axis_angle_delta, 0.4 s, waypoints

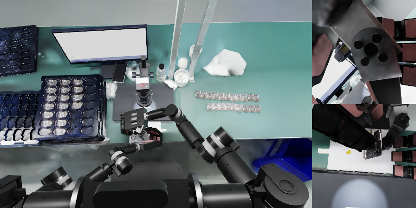R 382 33 78, -79 29 -54, 61 45 -65, 72, tips -30 89 163, -14 164 189, -20 188 165, -17 207 137. L 432 -14 68, 64 21 -74, -37 93 -6, 0, tips -14 -101 156, -23 -89 112, -30 -107 89, -29 -126 65. Camera 60 -48 1466, 34 -2 -94, -4 -100 1

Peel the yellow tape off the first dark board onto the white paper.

right position: -0.1 -0.3 -0.3; rotation: -0.84 0.25 0.49 0.1; gripper: 7.1; thumb: 0.0 0.0 0.0; index: -0.1 -0.1 0.0; middle: 0.0 0.0 0.0; ring: -0.1 -0.1 0.0
left thumb: 0.0 0.0 0.0; index: 0.0 0.0 0.0; middle: 0.0 0.0 0.0; ring: 0.0 0.0 0.0
